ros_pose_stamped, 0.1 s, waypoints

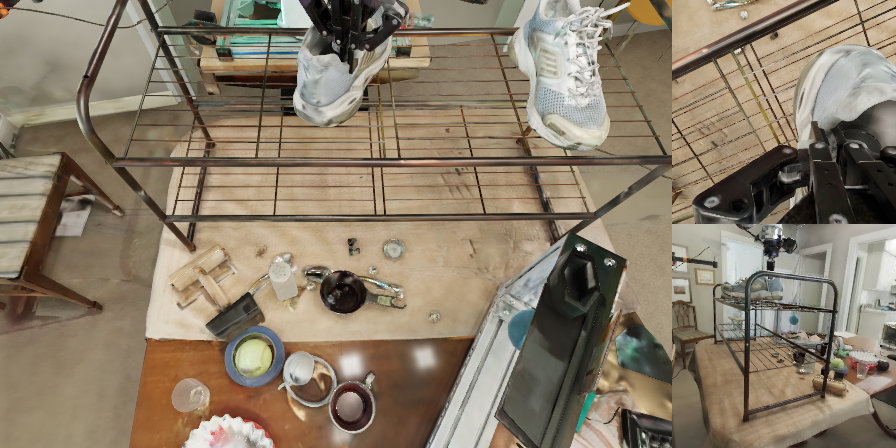R 502 81 414, 0 0 -100, -42 -91 0, 7. Camera 908 65 739, -45 0 -89, 0 100 0
pose: {position: {x: 0.5020, y: 0.0815, z: 0.4136}, orientation: {x: 0.977, y: -0.213, z: 0.000, w: 0.002}}
gripper: {position: 0.0072}

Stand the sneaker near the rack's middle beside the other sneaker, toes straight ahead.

pose: {position: {x: 0.4969, y: 0.0705, z: 0.4269}, orientation: {x: 0.924, y: -0.383, z: -0.003, w: -0.001}}
gripper: {position: 0.0003}
